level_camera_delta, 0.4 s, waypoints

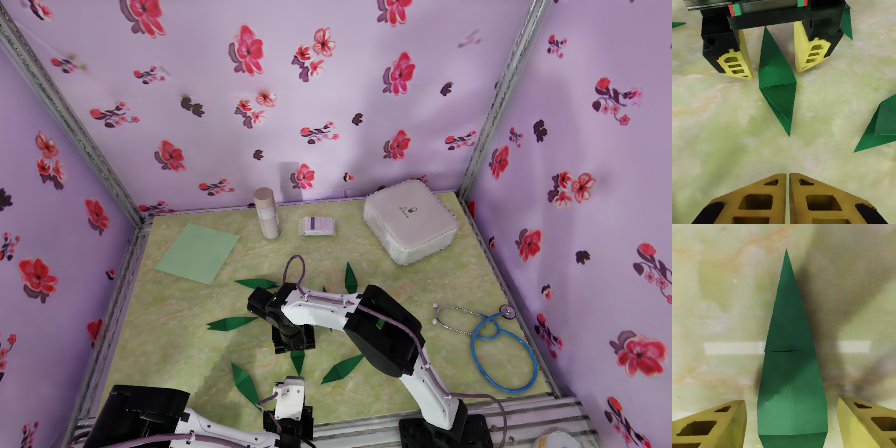R -100 890 317, 1 100 -1, 99 -1 14, 44. L -91 841 192, 3 58 82, 100 2 -5, 0. Camera 902, 0 77 64, 100 0 0

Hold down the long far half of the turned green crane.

R497474510502507502509 L499498504500500500500
